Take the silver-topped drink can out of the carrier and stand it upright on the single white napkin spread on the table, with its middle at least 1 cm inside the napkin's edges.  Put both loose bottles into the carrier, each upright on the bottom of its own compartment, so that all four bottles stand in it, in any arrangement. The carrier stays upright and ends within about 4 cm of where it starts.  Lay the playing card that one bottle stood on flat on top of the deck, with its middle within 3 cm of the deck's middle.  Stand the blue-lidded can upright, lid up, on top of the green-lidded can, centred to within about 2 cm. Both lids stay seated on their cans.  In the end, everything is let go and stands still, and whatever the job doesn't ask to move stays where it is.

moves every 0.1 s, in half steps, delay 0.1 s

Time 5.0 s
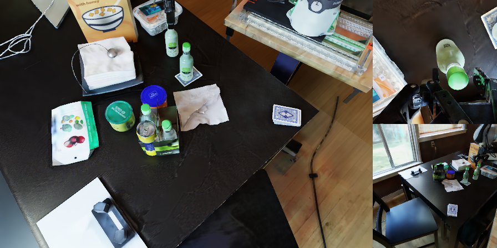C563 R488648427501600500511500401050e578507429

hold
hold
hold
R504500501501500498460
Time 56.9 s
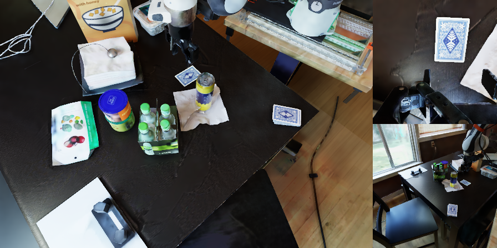C563 R501664395500600500564500423069e571513425

R533606515501510498500
R523582512501510498500
R514558508500508500500
R510530508500508500500
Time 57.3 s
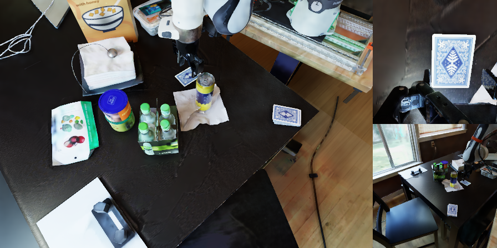C563 R504678396501600499563499422069e564519422

R510512508500508500500
R510500508502508501500
R511494509502508501500
R513494510503508499500
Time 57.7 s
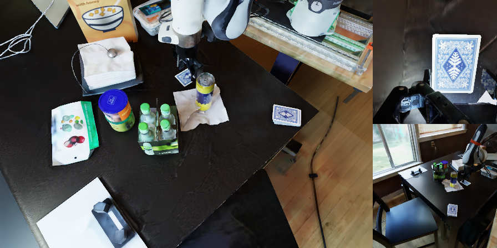C563 R503681396500600499563499422069e562522421

R515494510501508498500
R516494509
R516494509
R516494509
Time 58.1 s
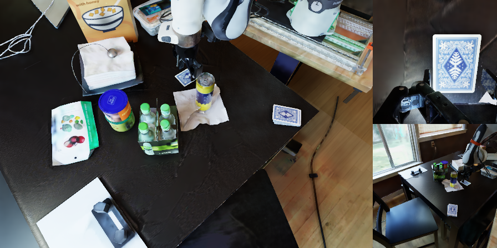C563 R503681396500600500561499420069e562522421

R513492505
R507490503
R504490501
R502494501
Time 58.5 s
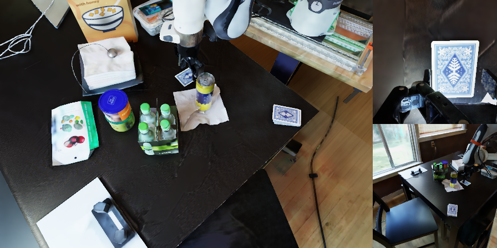C563 R505681397501600500560499420069e562522421

hold
hold
hold
hold
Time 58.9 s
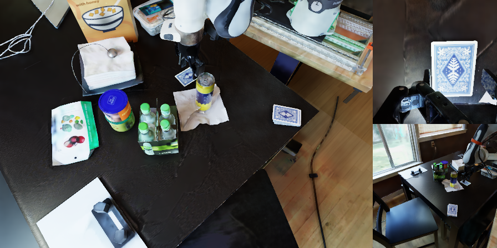C563 R505680397501600500560499420069e563521421

hold
R498510499
R496518499
R496524499
R494532498500498500500
R493532497
R491528496
R487524495
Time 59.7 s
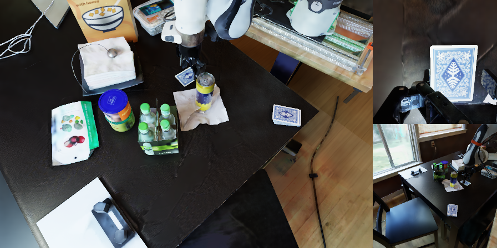C563 R506682398502600500560499420069e562522421

R485520494
R485518494
R483516493
R483518493
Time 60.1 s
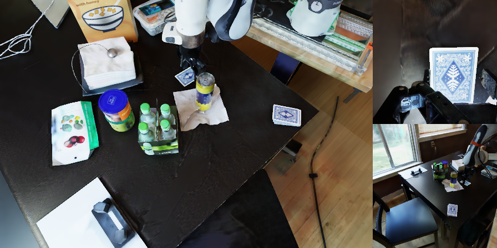C563 R506683398502600500559499420069e561523421

R483518493
R483518493
R487518495
R491516496
R494510498
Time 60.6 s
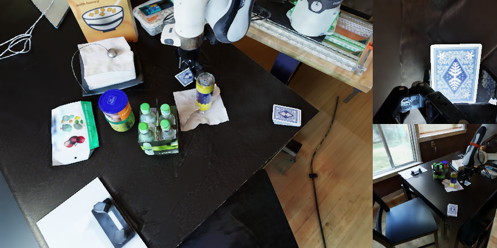C563 R505685397501600500559499420069e560524420

R497504501
R499504502
R502504501
R502504501
R501504503
R501504503
R502504501
R502504501
R501504503
R501504503
R502504501502498501488
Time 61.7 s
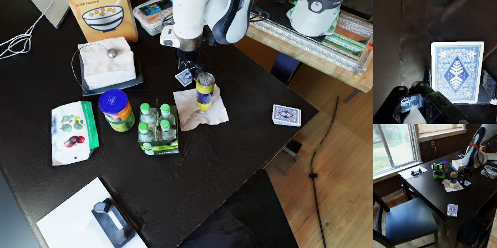C563 R504685397501600499560499420069e560525420

R502504501502498501488
R502506501502498501490
R508510497
R508508497
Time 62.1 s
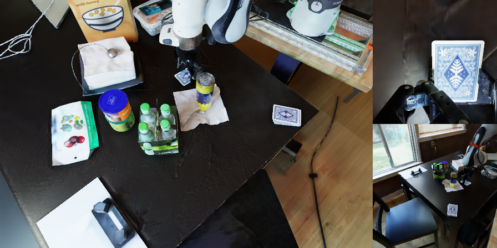C563 R503685397500600500560500420060e560524420

R508508497
R508508497
R508508497
R508508497
R508508497
R508508497
R508508497
R508508497
R508508497
R508508497
R507508499
R507508499
R507508499
R504498500
R502486501
R500468500
R500452500
R500412500
R503376503
R516332502
R532302500
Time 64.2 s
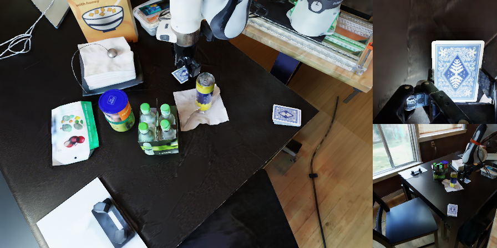C563 R500678396499600500560500420060e564520421

R570294487
R601300478
R640340464501526496500
R666378453501550496500
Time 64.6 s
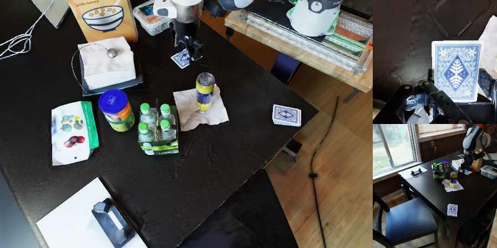C563 R504652392499600500561500421060e580507426

R687424442500560496500
R700456438500562496500
R702474437501560496500
R697480439501558498500
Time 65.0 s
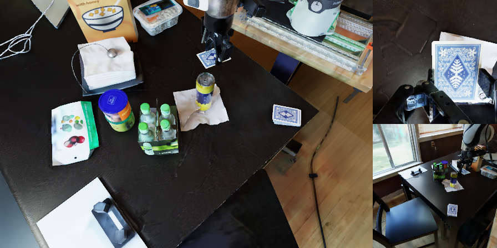C563 R526642380500600499540499408060e598499428

R691480439502558501500
R684480440501558503500
R678484443500560504500
R674488443500562504500
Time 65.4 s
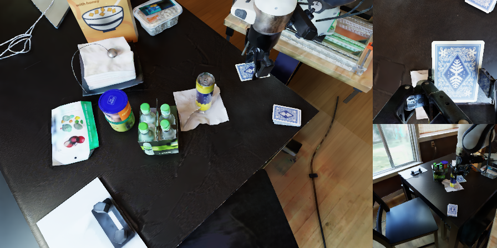C563 R554642366502600500515500401060e610496429

R658512451500564504500
R642536458501566503500
R613582470501548503500
R593622479502532501500
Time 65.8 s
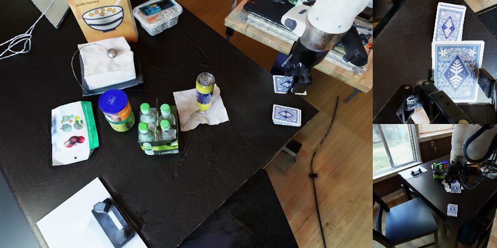C563 R578644354500600499488499401060e615497427

R561648492503518499500
R541662499502514494500
R523648503501512492500
R508630501503510493500
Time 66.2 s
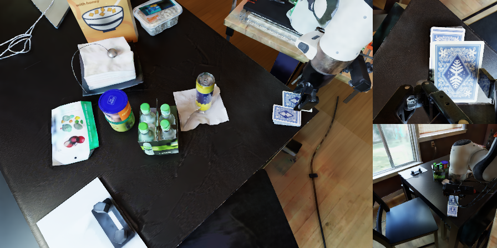C563 R588662352498600499481498402060e601502413

R499596497503508497500
R498568495502506501500
R496536494501506503500
R495512496501506503500
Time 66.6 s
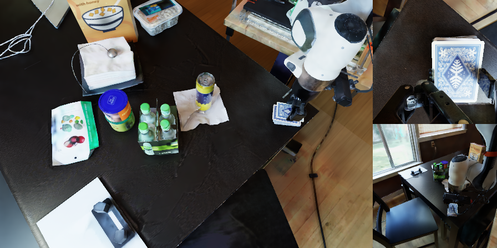C563 R589678352502600500479500402060e592512399

R494498498501506503500
R494490500500506504500
R495490502500506504500
R496490505
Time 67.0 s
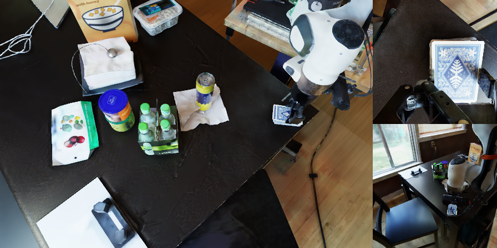C563 R589680351502600500479500402060e591514396

R498490506
R497490503
R497490503
R499490504
